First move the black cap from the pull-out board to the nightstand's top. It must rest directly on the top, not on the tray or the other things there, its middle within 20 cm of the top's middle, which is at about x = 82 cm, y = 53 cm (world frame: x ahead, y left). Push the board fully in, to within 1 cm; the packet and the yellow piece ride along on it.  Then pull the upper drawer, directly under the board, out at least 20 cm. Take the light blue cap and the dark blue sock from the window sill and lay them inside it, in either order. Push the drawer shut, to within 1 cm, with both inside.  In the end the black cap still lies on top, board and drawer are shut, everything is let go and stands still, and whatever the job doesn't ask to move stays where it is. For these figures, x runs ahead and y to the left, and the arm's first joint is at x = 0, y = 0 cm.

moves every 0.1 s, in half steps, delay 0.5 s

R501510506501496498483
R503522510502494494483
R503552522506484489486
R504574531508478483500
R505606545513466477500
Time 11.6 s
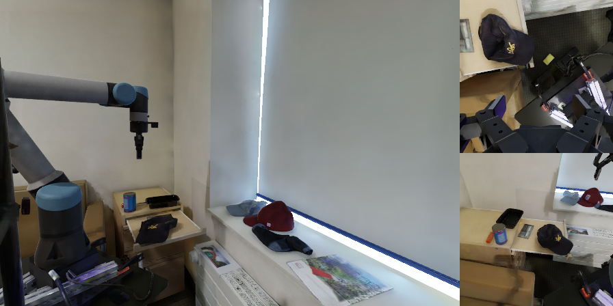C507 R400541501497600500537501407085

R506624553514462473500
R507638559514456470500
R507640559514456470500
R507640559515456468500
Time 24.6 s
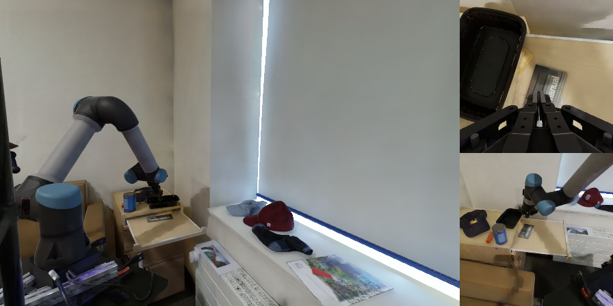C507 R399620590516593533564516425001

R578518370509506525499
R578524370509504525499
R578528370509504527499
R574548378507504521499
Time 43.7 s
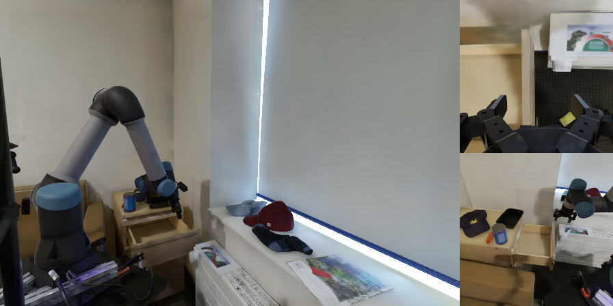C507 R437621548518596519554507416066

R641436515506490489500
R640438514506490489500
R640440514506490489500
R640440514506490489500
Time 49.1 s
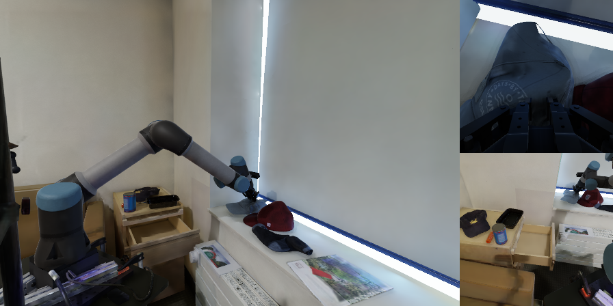C507 R539608571534587535572500430016

R505484504
R503486502
R503486502
R503490502
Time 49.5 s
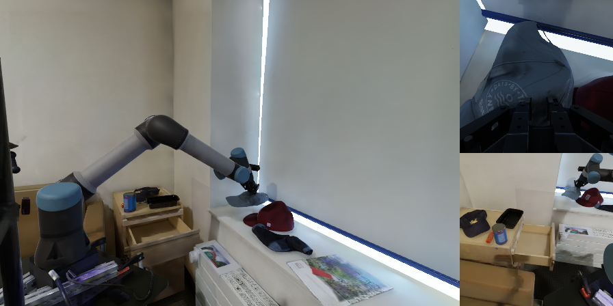C507 R539602571534587535572500430016

R503494502
R502496501
hold
hold
hold
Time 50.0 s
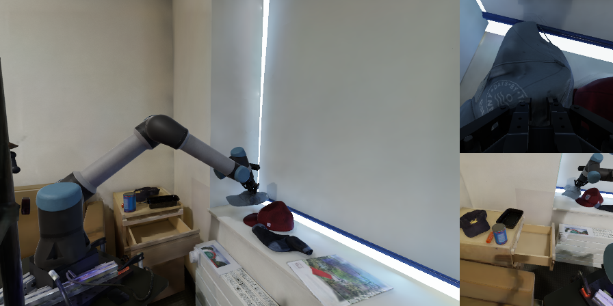C507 R539600571535587536572500430016

hold
R489500494
R480500487
R453500473
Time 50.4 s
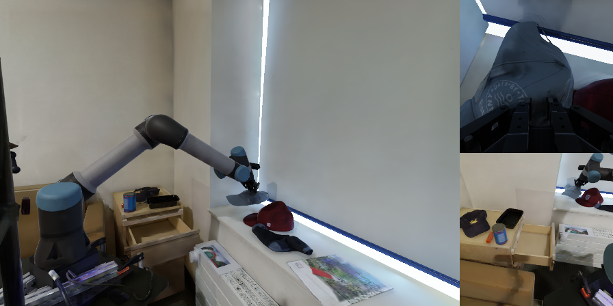C507 R539600571535587536572500430016

R434500461
R404500441
R387500430500498500490
R374500423
R374498423
R373500422
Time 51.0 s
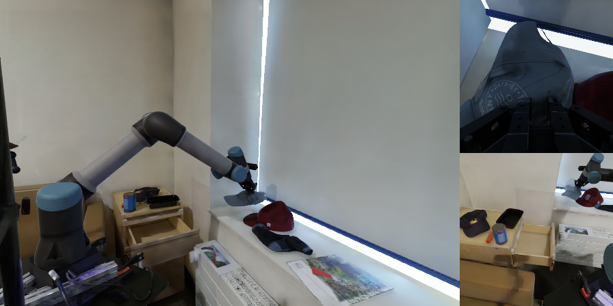C507 R532600567535587536572500430016

R374500423500498500490
R372502426
R368504431
R364506446502498501490
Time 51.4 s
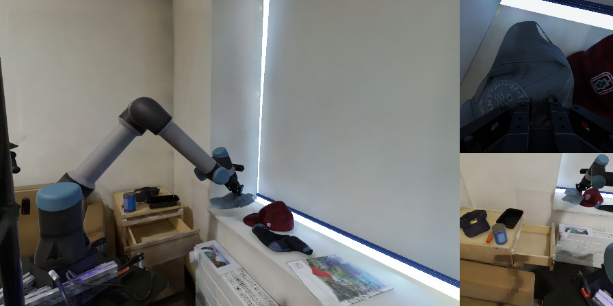C507 R510600554535587536572500431016

R358512457
R357518481500490500490
R354524497500482500490
R358530528500470500490
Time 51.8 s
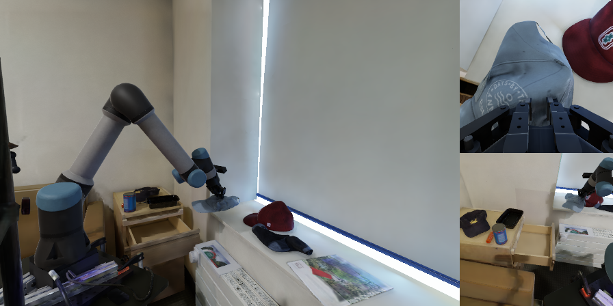C507 R486600541534587536573500432016

R361536546500466500490
R375540574500464500490
R383546586499466502490
R392550598499466502490
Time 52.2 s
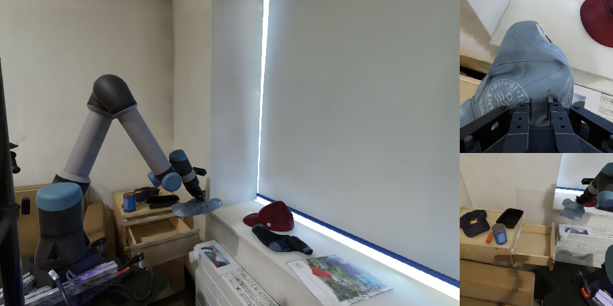C507 R460603536532587538577500436016

R396552599499466502490
R403562597500464500490
R407570592500462500490
R430596569500476500490
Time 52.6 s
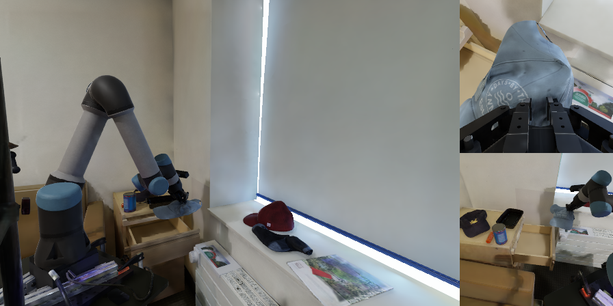C507 R437609548523586545589500454016

R450612550499490502490
R477624523
R488618511
R497612500
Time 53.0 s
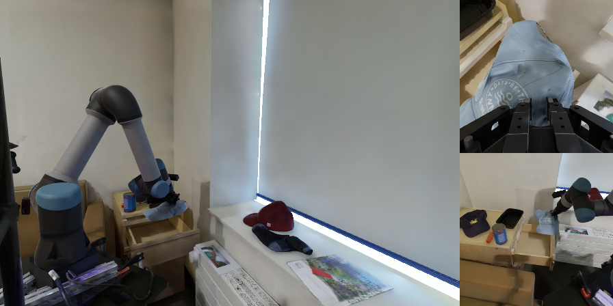C507 R419619566513586549597500475016

R497606500
R495602503
R493602509
R480590525
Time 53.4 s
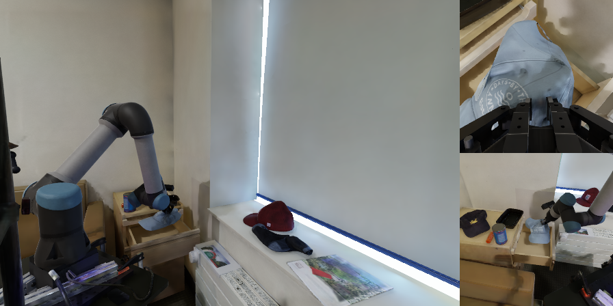C507 R413639572511586549598500479016

R472578539
R462556554
R459542562
R453530565
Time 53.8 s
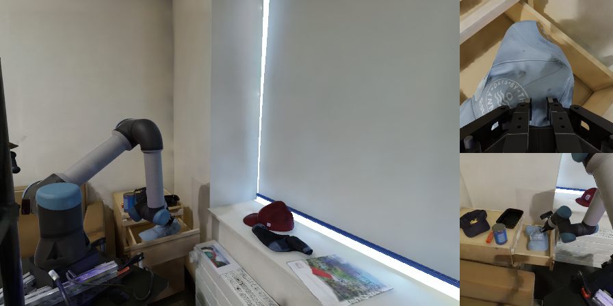C507 R412656573511586549598500479016

R453528565
R461526553
R468524544
R476522530
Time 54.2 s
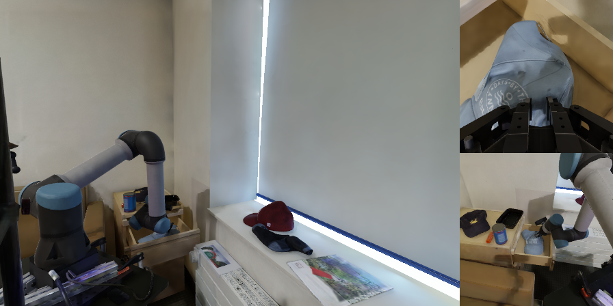C507 R406667583511586549598500479016

R481522523
R490518510497500500529
R494514501497500500529
R498510496499500502529
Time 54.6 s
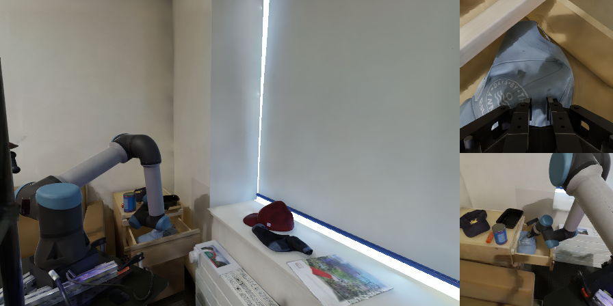C507 R399670594511586549598500479016

R498508496500500500518
R498508496500500500505
R500506497
R500504497
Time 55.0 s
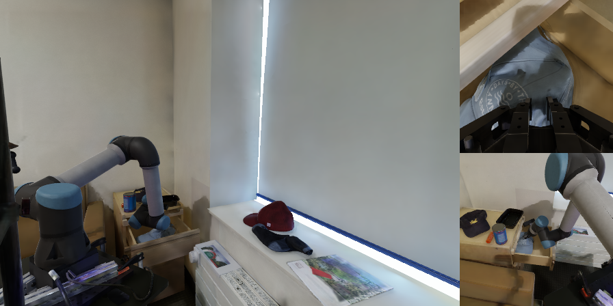C507 R397672597511587549598500479027

hold
hold
hold
hold
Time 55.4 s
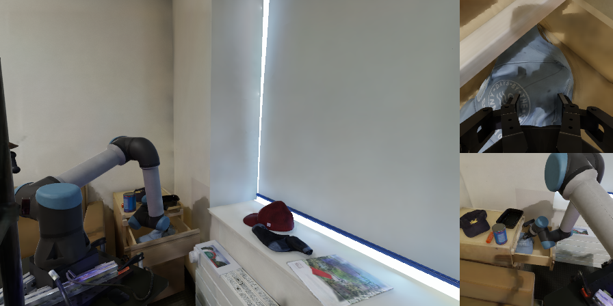C507 R397672597511587549598500479045

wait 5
R500488497
R501476493
R504444482
R509420476
R520390455
R530378440
R542370424
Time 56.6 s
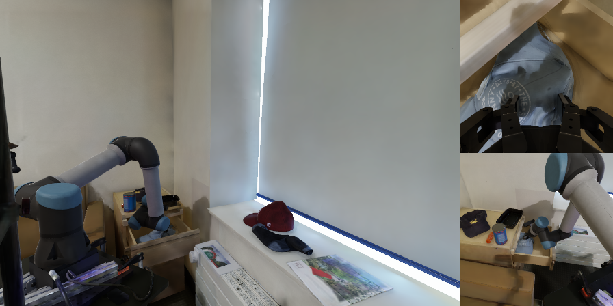C507 R397671596511587549598500479045

R547372422
R565384419498496499540
R579394420496494499540
R602416420491490498538
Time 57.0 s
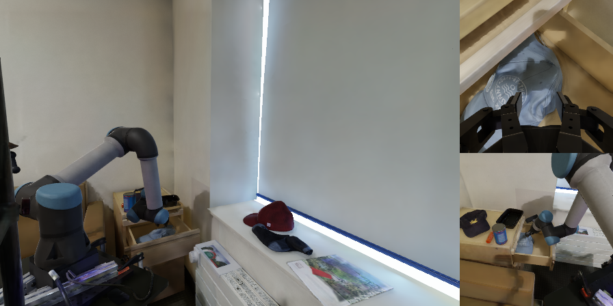C507 R400655588510587548598500479045

R613428421488488498525
R624442425487484497512
R625446426488484498500
R625448426488484498500
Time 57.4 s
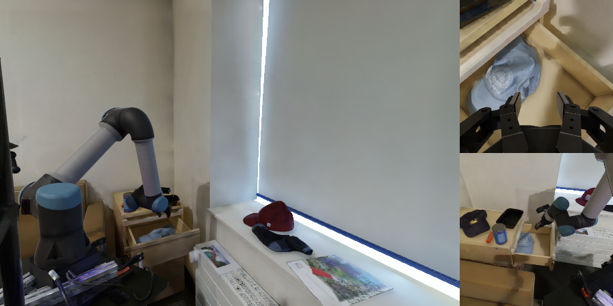C507 R410635573510588547598500481060

R627448427488486498500
R627446427487486497500
R630446427488486496500
R630444427488484496500
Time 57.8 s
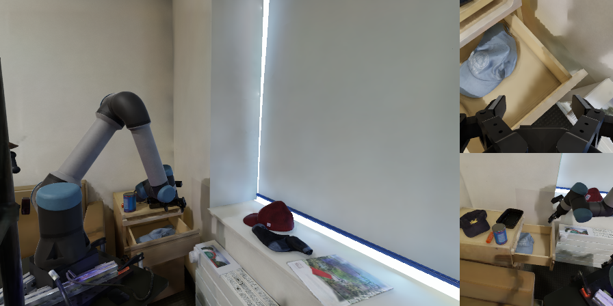C507 R431624558506591541599498490085

R630446427487484497500
R628446425487484497500
R629446424487486497500
R629444424488486496500
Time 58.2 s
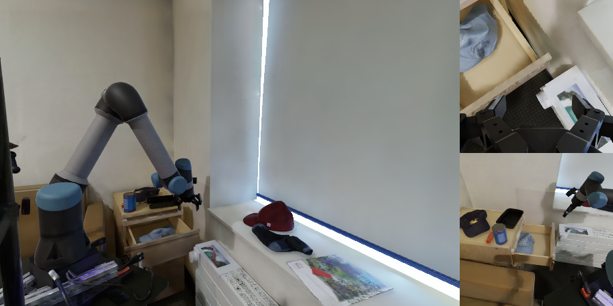C507 R454616544503594533600497499085

R629444424487486497500
R628448425487484497500
R628450425488484498500
R627452424488484498500
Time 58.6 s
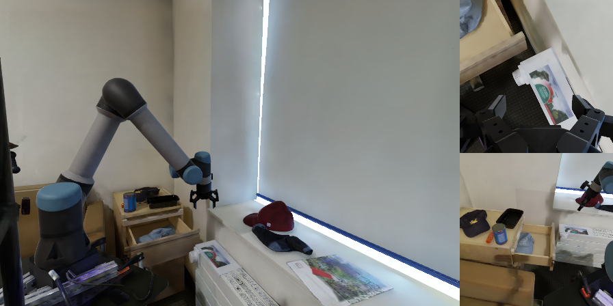C507 R477608530501597526600497509085

R628450423487486497500
R628452423486486499500
R628452423486486499500
R628454423486484499500
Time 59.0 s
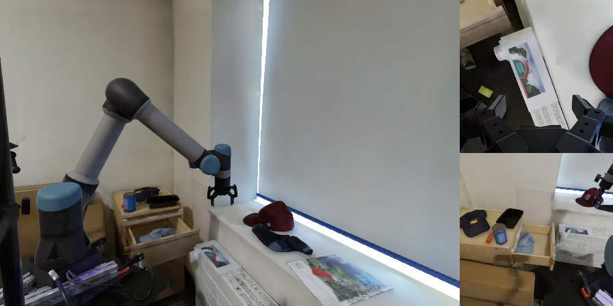C507 R500599517500598518598497519085

R628454423487484497500
R622486426487484497500
R614518430488486498500
R570560456493492499500
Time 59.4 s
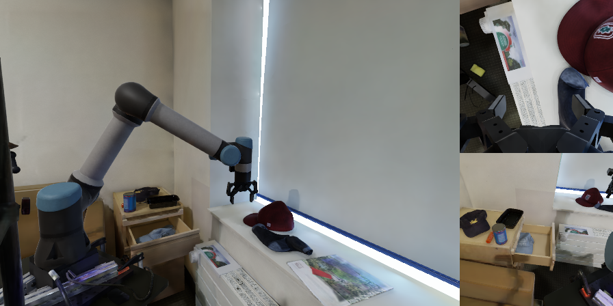C507 R523591502499600510596498528085

R532580479
R501572498
R503548500
R500520500
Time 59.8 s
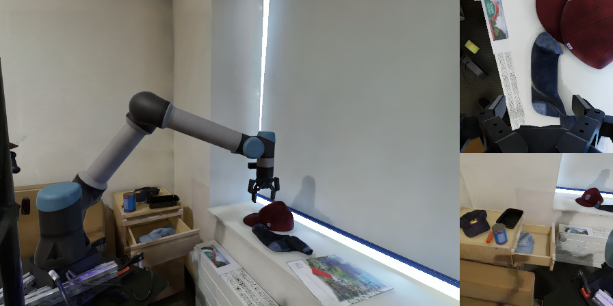C507 R545588489500600501593500538085

R500508500
hold
hold
hold
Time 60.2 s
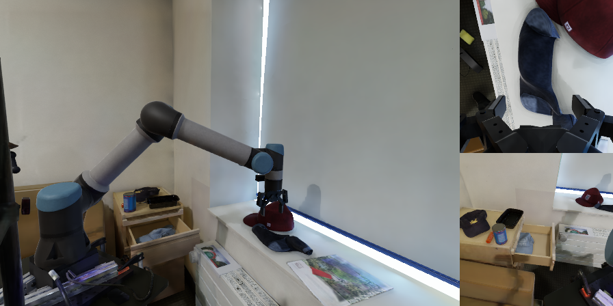C507 R549600486500600500592500539085

R499512502
R497526500
R495560503500502500500
R492582504
R493588505
R495578503500502500500
